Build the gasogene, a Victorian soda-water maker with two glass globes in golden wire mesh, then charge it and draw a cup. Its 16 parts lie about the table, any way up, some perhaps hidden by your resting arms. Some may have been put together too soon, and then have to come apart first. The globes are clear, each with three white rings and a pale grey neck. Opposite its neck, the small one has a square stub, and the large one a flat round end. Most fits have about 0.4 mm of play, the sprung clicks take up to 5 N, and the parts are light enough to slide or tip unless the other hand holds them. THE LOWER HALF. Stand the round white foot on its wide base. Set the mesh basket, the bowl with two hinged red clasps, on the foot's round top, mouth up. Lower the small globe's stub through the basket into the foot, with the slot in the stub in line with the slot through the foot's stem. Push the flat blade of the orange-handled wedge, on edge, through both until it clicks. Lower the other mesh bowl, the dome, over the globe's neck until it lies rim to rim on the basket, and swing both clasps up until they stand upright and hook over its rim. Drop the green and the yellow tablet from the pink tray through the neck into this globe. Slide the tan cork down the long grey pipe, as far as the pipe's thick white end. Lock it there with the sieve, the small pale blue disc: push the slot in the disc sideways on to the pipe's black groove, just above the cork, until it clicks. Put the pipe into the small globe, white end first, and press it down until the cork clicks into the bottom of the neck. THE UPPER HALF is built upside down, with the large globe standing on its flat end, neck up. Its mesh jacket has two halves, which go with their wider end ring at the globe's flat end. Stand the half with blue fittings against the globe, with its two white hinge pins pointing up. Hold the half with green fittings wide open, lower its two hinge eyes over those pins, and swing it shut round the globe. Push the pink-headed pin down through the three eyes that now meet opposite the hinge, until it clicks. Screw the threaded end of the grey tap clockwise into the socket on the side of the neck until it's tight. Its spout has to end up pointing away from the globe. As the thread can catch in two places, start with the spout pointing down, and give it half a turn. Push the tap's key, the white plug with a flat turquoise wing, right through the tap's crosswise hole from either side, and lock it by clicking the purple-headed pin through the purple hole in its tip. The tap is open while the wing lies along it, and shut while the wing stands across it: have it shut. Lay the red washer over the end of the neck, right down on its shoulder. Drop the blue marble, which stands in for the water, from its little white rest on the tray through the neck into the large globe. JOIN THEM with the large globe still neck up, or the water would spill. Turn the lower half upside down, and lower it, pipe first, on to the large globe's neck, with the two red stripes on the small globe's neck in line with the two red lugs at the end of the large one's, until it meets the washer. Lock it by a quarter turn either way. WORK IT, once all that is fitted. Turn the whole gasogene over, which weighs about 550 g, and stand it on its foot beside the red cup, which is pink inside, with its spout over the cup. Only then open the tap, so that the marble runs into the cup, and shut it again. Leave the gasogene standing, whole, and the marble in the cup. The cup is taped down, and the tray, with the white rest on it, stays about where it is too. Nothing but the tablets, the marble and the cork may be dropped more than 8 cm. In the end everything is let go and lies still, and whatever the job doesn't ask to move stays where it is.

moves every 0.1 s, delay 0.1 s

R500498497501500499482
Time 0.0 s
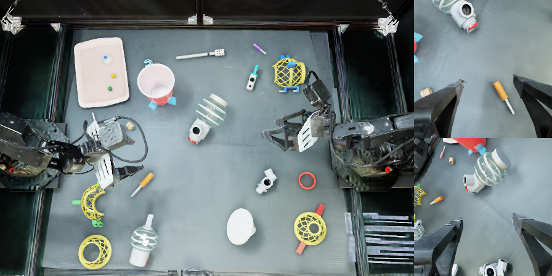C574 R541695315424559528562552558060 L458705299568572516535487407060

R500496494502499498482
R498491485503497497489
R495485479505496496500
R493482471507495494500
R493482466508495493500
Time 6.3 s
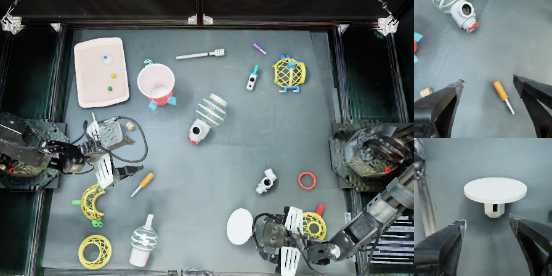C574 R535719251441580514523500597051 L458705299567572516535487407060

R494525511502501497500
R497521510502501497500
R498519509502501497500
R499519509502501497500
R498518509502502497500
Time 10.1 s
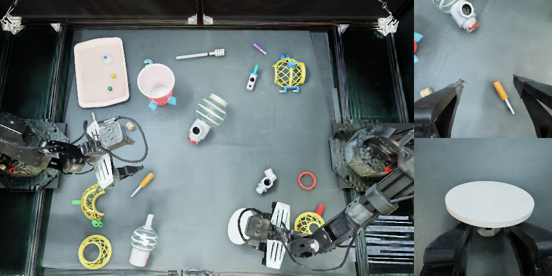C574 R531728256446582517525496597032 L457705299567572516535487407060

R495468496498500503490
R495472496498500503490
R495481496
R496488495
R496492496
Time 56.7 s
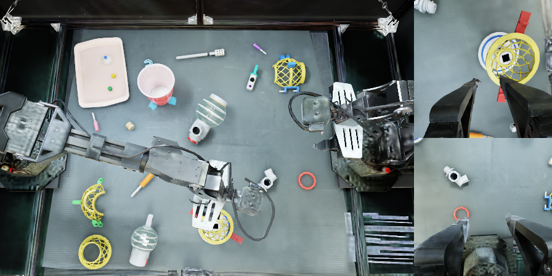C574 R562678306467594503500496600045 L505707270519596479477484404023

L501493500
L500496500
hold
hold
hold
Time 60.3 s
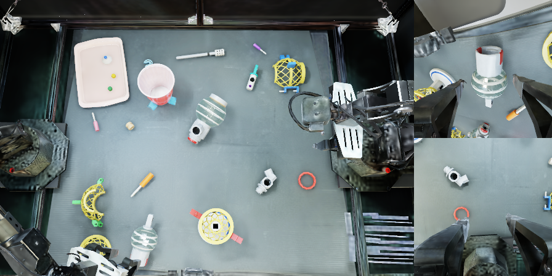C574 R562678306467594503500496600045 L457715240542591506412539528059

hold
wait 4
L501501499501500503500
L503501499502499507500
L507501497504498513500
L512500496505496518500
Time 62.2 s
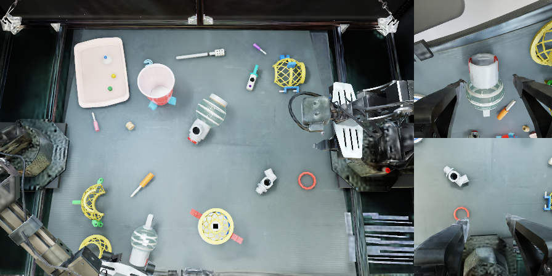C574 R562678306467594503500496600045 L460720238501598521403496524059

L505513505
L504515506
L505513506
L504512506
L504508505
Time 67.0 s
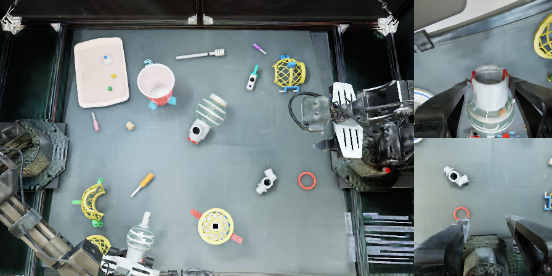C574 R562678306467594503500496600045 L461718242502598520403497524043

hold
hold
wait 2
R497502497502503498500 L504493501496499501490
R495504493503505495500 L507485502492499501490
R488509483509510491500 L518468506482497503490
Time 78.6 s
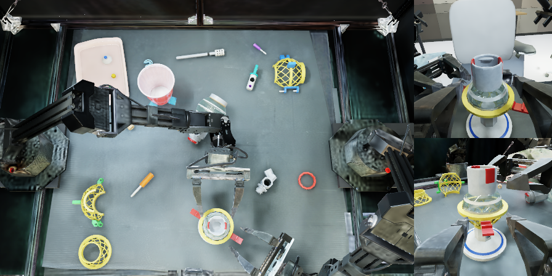C574 R521711250419494559559498581045 L509705261493500400400497507059

L502498512
L502498512
L503498512
L502498509
L502498505
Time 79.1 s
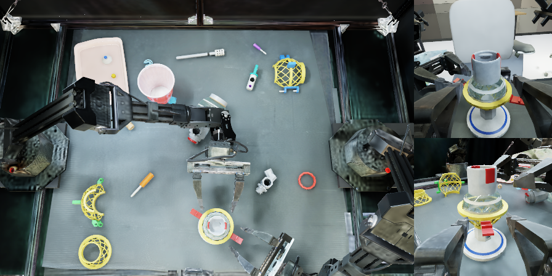C574 R521711250419494559559498581045 L509705265493500400400497507059

L502497503
L502497503
L502498503
L502498503
L501499502
L501499502
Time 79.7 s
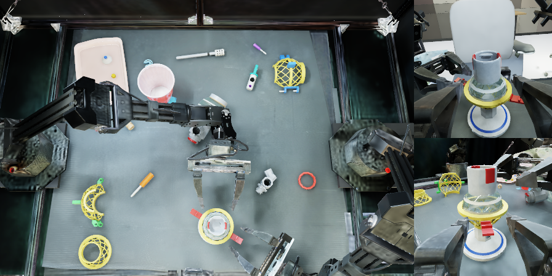C574 R521711250419494559559498581045 L510704265493500400400497507059

hold
hold
hold
hold
L495502504502502499474
L491505507503505499474
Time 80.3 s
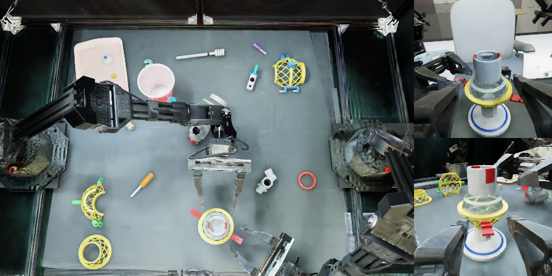C574 R521711250419494559559498581045 L509705266493501400400497507049

L481509516507509497485
L474513522510512495500
L481509517507509495500
L479507517508510495500
L474508519510513495500
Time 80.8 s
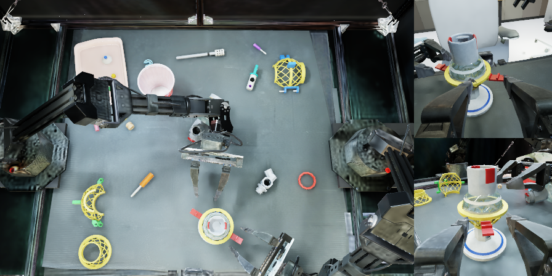C574 R521711250419494559559498581045 L502710272481511402402499519034

L477505517509511495500
L475505520509512495500
L472506523510513494500
L475505519509512495500
L474506520509512495500
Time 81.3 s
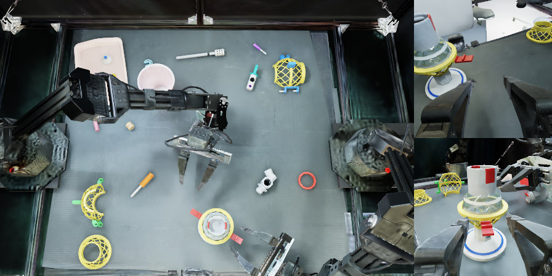C574 R521711250419494559559498581045 L492716281465526410407501537034

L471508522510514495500
L475505519509511496500
L475505519509511496500
L475506519509512495500
L476506518509511496500
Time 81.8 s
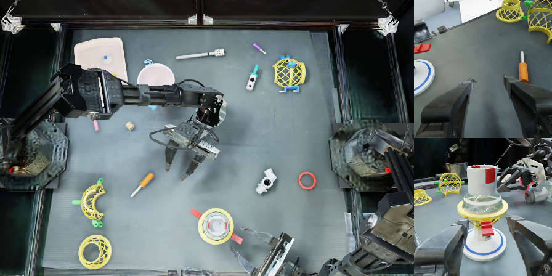C574 R521711250419494559559498581045 L480722290450541424416499554034

L484503512506507497500
L487502510504506497500
L488503509504506497500
L488503508504505498500
L489502507504504498500
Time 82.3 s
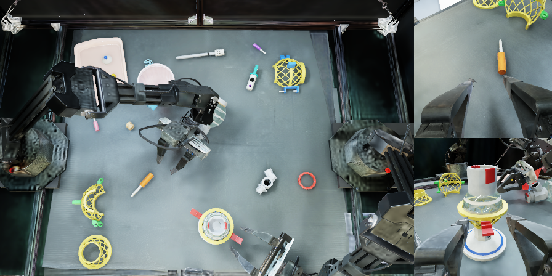C574 R521711250419494559559498581045 L475725294445548432421497562034

L490501506503504498500
L492500506502504498500
L492501504502503499500
L493502504502503499500
L494502503501502498500
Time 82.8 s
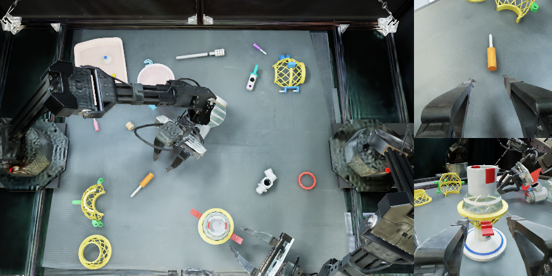C574 R521711250419494559559498581045 L472727296443551436424496565034

L495500501
L496498501
L497496501
L497495500
L497495500
L497496500
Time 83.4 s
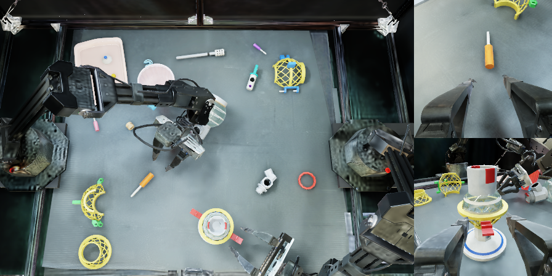C574 R521711250419494559559498581045 L472728297443552437424496565034

L499496500
L499498500
hold
hold
hold
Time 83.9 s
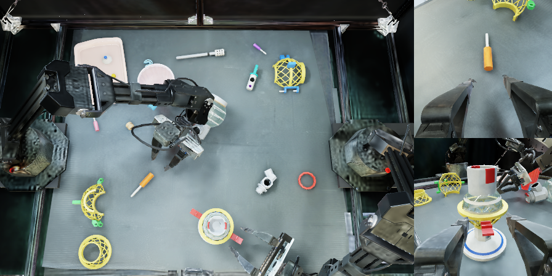C574 R521711250419494559559498581045 L471727297443552437425497566034

hold
L497500497503501498500
L493501494506502495500
L495501493505502496500
L498501494503502498500
L497503494
L496504494
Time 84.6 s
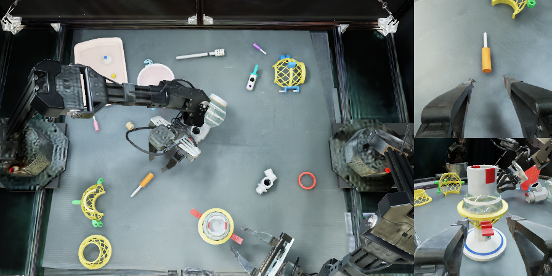C574 R521711250419494559559498581045 L470727296444558440425496566034

L493508489
L490511486
L489512485
L490511486
L493508489
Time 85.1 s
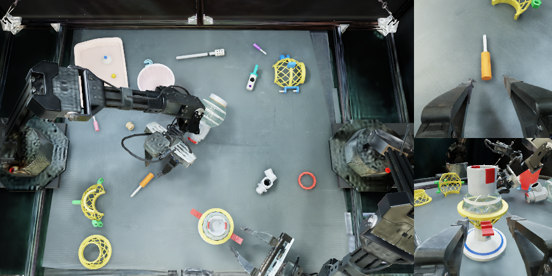C574 R521711250419494559559498581045 L466731292444558441425496566034

L494507490
L495506490
L495506490
L496504493
L496504493
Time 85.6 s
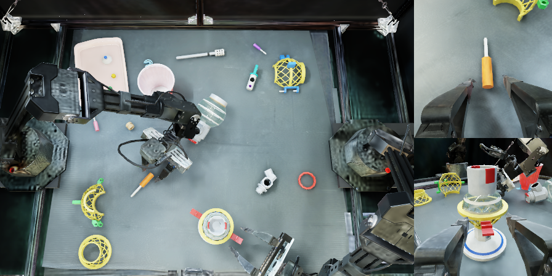C574 R521711250419494559559498581045 L464733290444558441425496566034

L495505492
L496504493
L497503494
L498503495
L498503495
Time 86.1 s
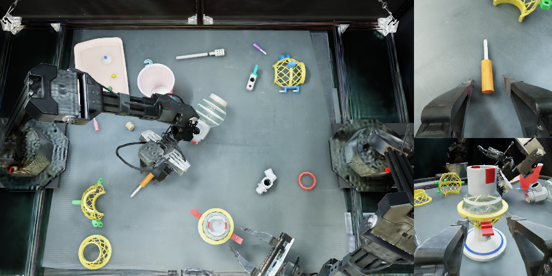C574 R521711250419494559559498581045 L463735289445559441425496566034

L499502495
L498502495
L499502495
L498502495
L499502497
L499502498
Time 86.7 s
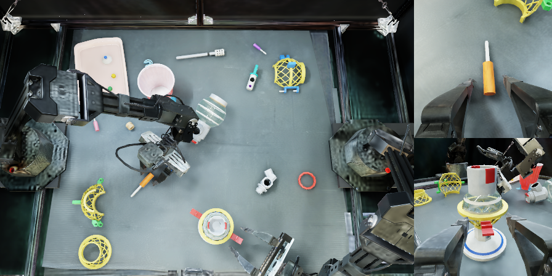C574 R521711250419494559559498581045 L463735288444559441425496566034

L499502499
L499502499
L499502500
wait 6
L500501500500500500466
L500501500500500500466
L499501502500501500480
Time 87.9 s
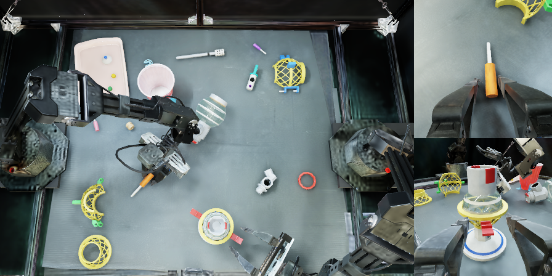C574 R521711250419494559559498581045 L463735287444558440425497566013

L499501502501500500488
L500501502501500500488
L500501502500500500488
L500501502
L500501502
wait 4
L500494501
L500488501
L500479500
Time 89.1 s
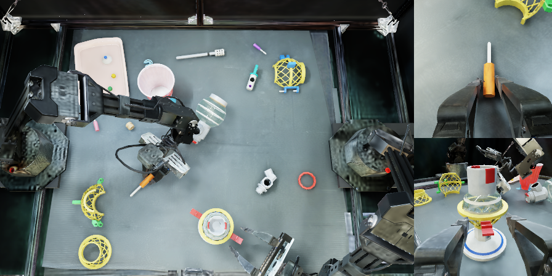C574 R521711250419494559559498581045 L462735287444558441426496567013

L502470499
L503467498
L504469498
L504477498
L505483498499499497490
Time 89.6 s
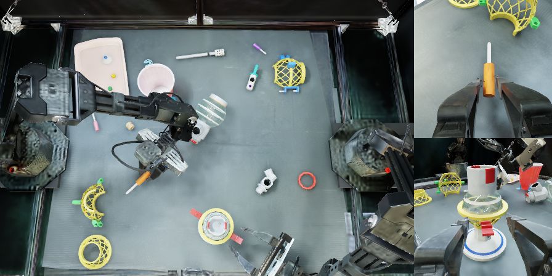C574 R521711250419494559559498581045 L461728288442557442427494568013

L505488498499499497490
L505489497499499497490
L505489498499499498490
L505489498499499498490
L504492498
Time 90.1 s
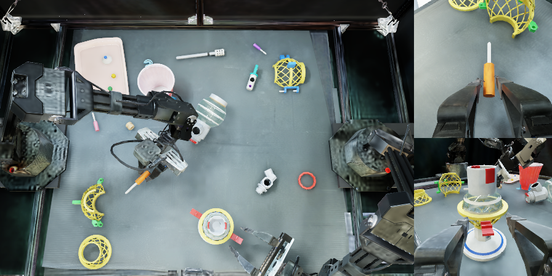C574 R521711250419494559559498581045 L461725288442557442426494567013

L505495499
L503498499
L502499500
hold
hold
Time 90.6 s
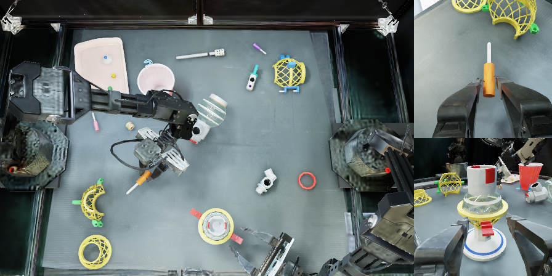C574 R521711250419494559559498581045 L462724288443558441426496567013

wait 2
R501494500 L499500493503496498490
R501489500499500499500 L498501486506492497490
R505479501494498492500 L496502470511484495490
R510472500489496486500 L494504457515478493490
R516469494482492479507 L497505449516473491490
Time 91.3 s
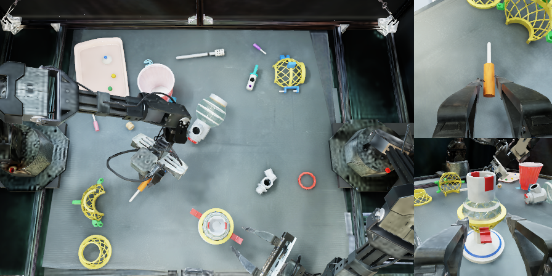C574 R522705250418504557557497582045 L463724280458569440414492551013

R520470489477489474507 L500506448515470490490
R521472479473484472505 L504506452512468490490
R520474470471480473500 L506506456509467490490
R518471460470475477500 L508504460505466491490
R517467453470473481500 L509504463503465491490
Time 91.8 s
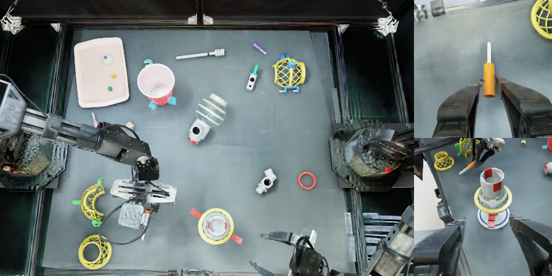C574 R531691240419554522533512593051 L466723260499582443400500502013

R513457450469471488500 L509502468500464492490
R510449451469472492500 L508501471498464492490
R506437455469473499500 L508500477495465492490
R503428458468474504500 L507499481494466492490
R499420468469478510500 L509498490488454491490
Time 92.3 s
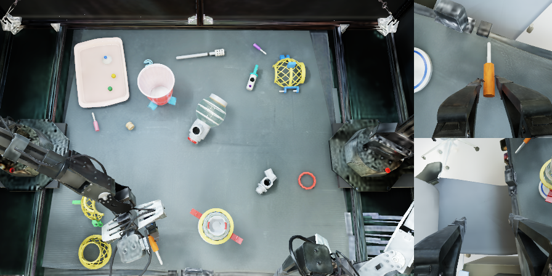C574 R537672224428561468499546589051 L469721248535578449412509453013

R496416476470481514500 L511496495483444488490
R492414489472486518500 L509501508485449488490
R489413499473489521500 L509503516488460487490
R482419516475495524500 L509511525493467488490
R477428527478499524500 L509516533495469490490
